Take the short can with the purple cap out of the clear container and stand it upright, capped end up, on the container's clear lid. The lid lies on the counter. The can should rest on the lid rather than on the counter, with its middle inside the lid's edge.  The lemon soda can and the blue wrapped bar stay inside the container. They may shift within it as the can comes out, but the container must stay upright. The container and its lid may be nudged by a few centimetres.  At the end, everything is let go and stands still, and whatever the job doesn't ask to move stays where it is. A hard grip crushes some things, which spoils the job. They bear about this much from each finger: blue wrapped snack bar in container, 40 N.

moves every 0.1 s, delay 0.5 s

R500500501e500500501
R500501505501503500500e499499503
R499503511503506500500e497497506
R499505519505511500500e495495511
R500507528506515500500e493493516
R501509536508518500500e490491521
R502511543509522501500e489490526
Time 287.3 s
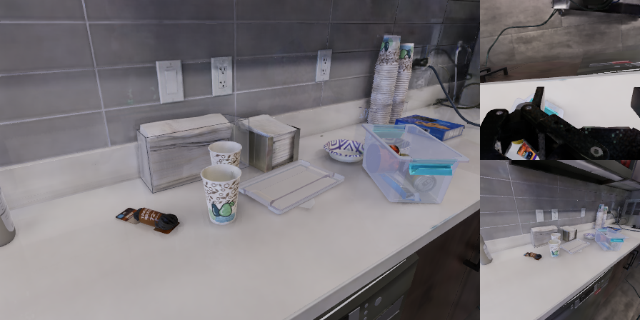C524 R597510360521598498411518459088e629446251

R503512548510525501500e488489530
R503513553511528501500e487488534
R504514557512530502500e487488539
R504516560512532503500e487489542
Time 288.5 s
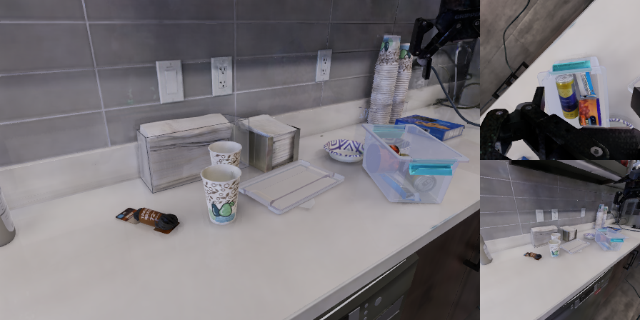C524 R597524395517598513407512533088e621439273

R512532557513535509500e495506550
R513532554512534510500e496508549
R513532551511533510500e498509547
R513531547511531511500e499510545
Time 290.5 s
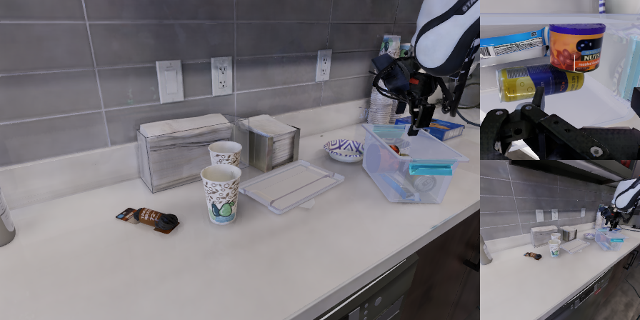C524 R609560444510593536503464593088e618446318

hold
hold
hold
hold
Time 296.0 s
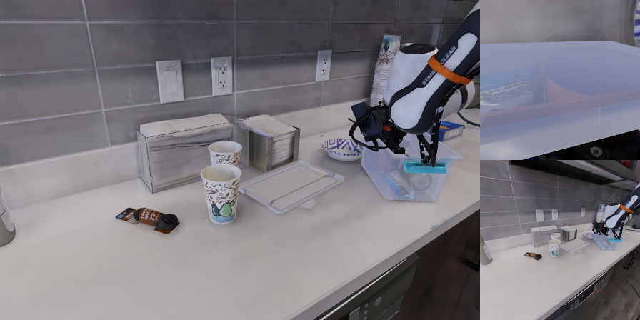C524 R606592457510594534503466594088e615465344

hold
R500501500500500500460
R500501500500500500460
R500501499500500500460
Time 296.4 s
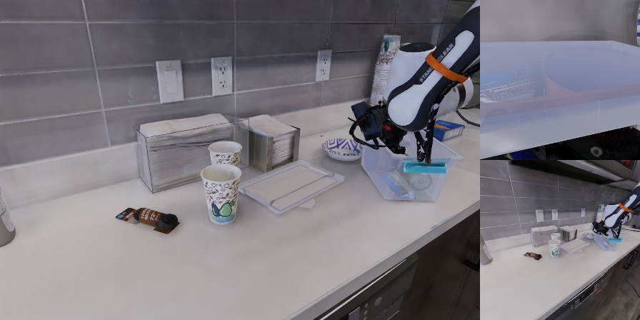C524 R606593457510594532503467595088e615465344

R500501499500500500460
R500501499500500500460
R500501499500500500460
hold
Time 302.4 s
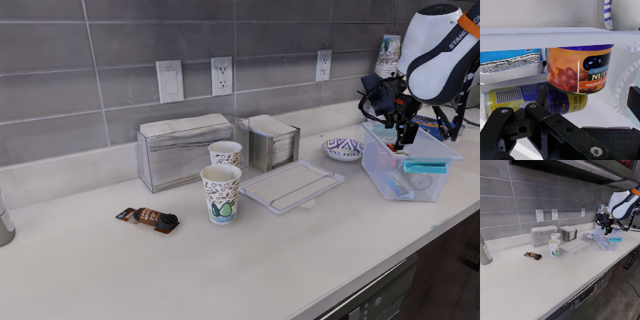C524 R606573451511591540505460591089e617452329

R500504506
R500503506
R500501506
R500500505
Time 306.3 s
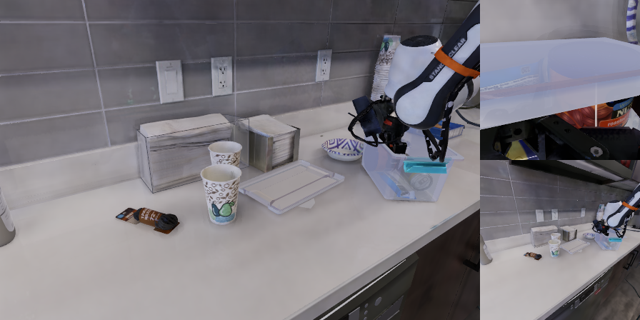C524 R606588456512593536505463593089e615462341

R499509504
R498507503
R498506503
R498505503
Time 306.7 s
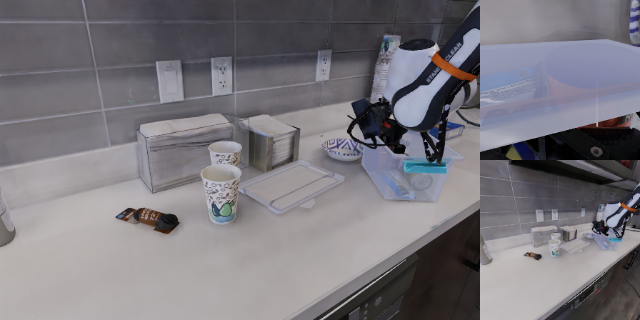C524 R606590456512593535505464593089e615463342

R498505503
R498504503
R499503503
R499502502
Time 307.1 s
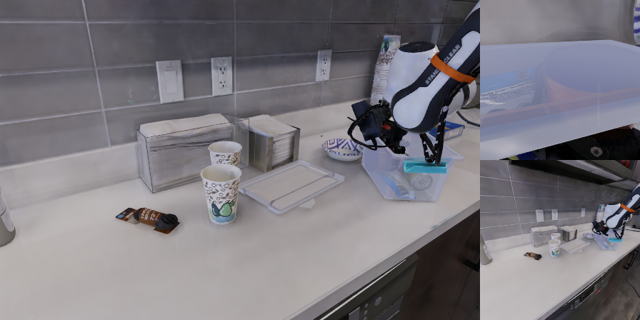C524 R606591456511593535505465593089e615464343

hold
hold
hold
R500499499500501499460
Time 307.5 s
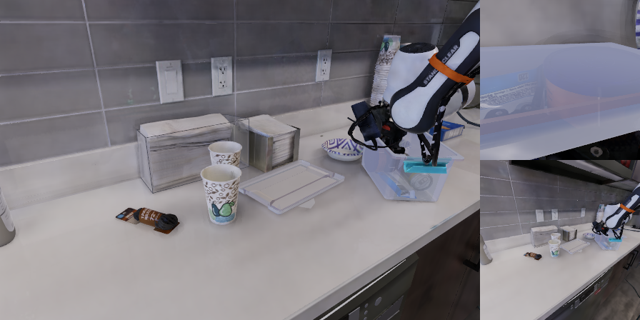C524 R605592457510594534504465594089e616465344

R500499499500501499460
R500499499500501500460
R500499499500501500460
R500499499500501500460
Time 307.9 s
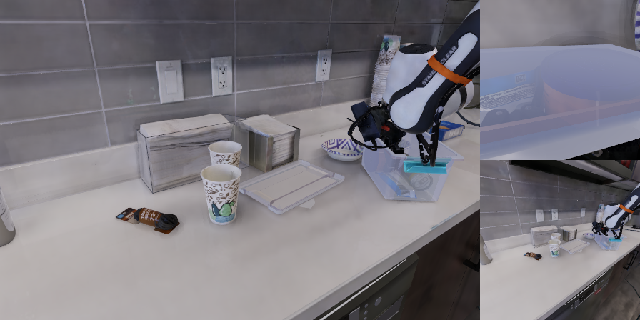C524 R605593457510594534504465594089e616465344

R500499499500501500460
hold
hold
hold
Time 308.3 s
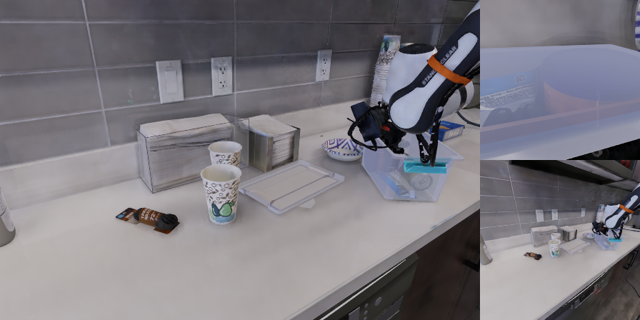C524 R605593457510594534504466594085e616465344

hold
hold
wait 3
R501496498
R501493497
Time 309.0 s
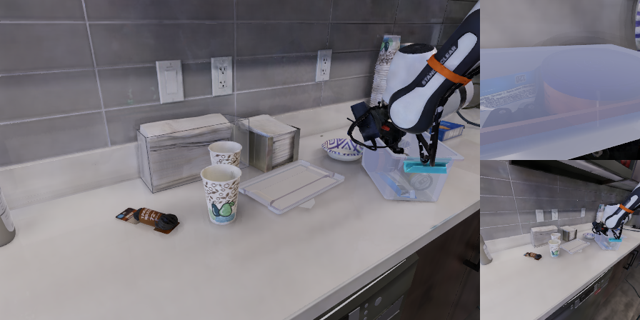C524 R605593457510594534504466594085e616465344

R502486495
R504480492
R505468488
R506459484
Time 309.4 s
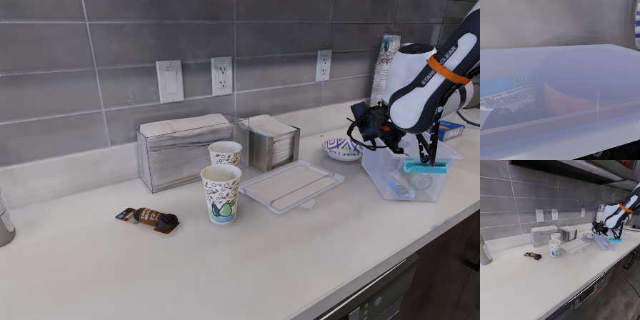C524 R605593457510594534505466594085e616464343

R508447479
R509439474
R511430469500497500490
R513424466500496500490
R505421464500495503490
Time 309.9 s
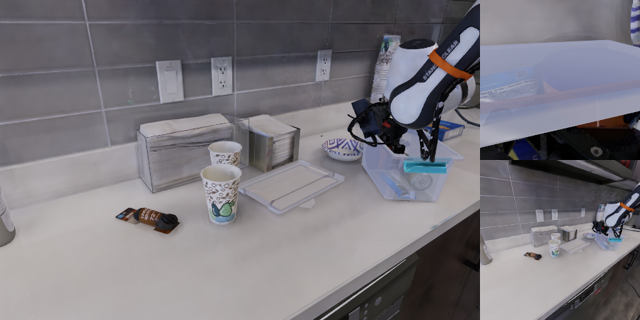C524 R606588456511594533507466594085e616461340

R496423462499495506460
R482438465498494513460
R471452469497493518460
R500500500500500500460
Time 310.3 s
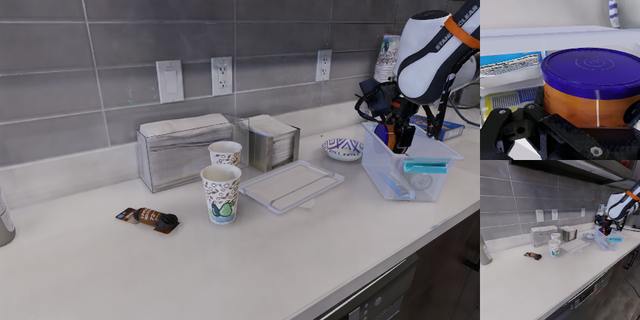C524 R608571451511594533508466594080e617453329

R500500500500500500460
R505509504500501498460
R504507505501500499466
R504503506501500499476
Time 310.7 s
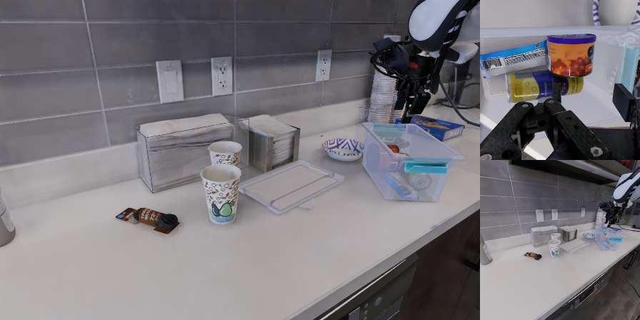C524 R602548442497595531511469595047e618445315

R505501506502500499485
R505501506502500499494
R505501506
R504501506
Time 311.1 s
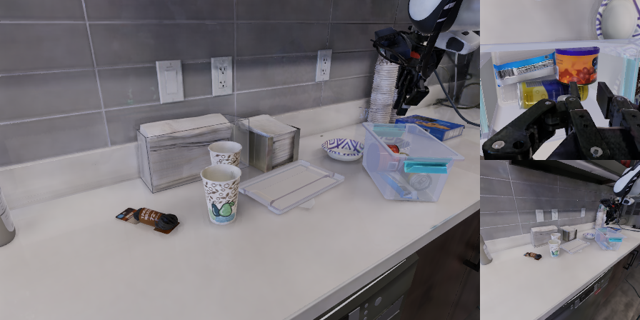C524 R601549441497595530511470595011e618444312

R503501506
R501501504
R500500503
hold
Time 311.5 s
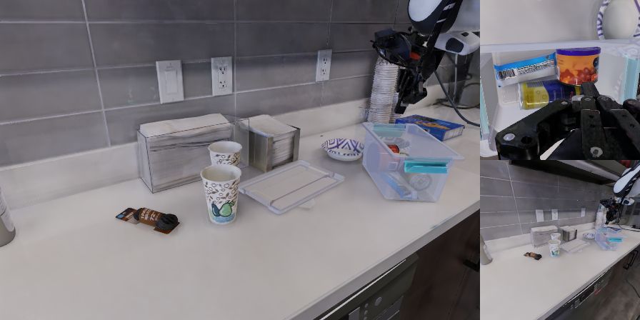C524 R602549441497595530511470595001e618444313

hold
hold
hold
R504508503500500498540
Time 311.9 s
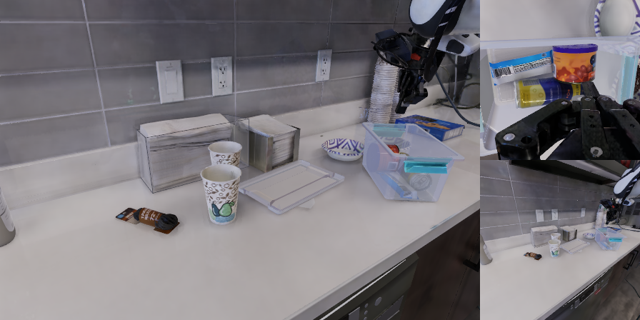C524 R602550442498595532511469594001e618444313

R508516506499500497540
R511528509499500495540
R512537513499500494540
R509530512500500496540
R507529512500500496540
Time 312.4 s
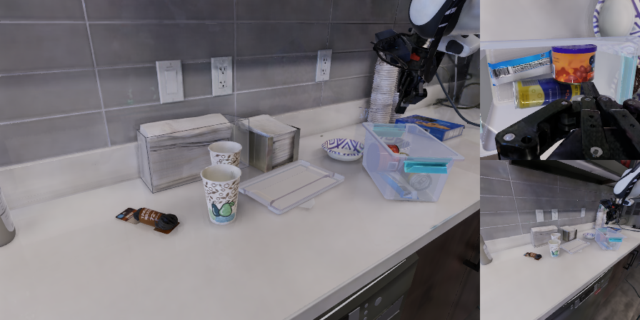C524 R603550442498595532511469594004e619444314

R505526512500500496540
R504524511500500495540
R501516508500500497532
R500514507500500497523
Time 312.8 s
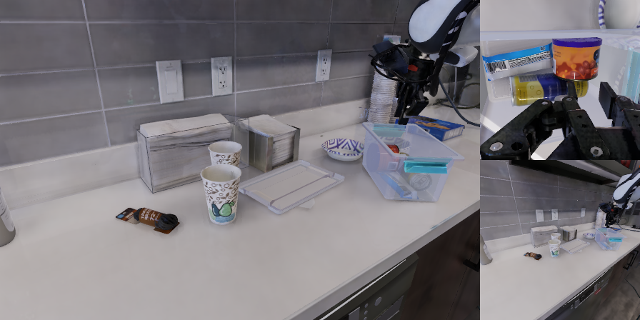C524 R606558444503595531509469595039e619446318

R501512507500500497514
R501512507500500497505
R501512506
R501511506
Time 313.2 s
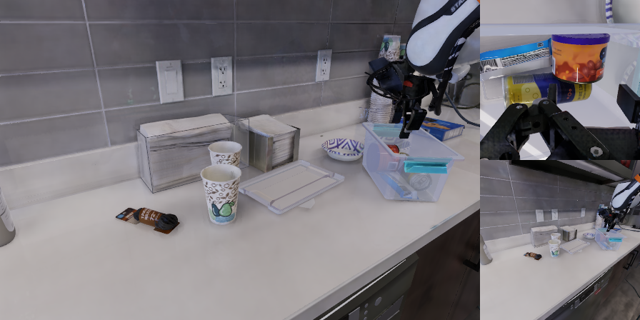C524 R607565446507595531508469595074e619449324

R501510505500500498500
R501509505
R500509505
R500506504
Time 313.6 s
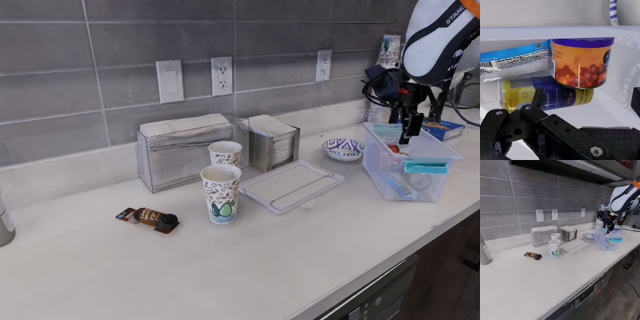C524 R607569448509595531507469595089e619451327

R501504503
R501501503
R502500502
R501500502
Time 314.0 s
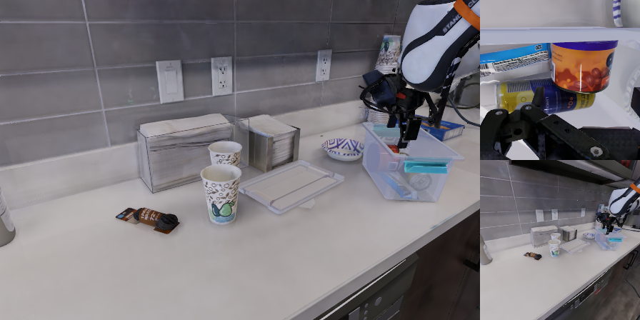C524 R607572449509595530507469595089e619452329

hold
hold
hold
hold
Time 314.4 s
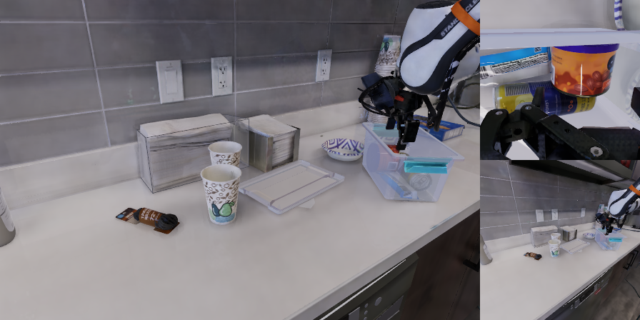C524 R607573449509595531507469595089e618453330

hold
hold
hold
hold
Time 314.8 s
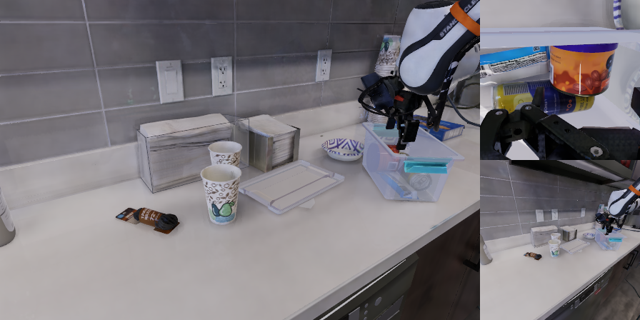C524 R607573449510595531506469595089e618453330

hold
R500508503500501499500
R500515507
R498525511498501499500
R497532513497500500500
R497533514496500500500
R498532513496500500500
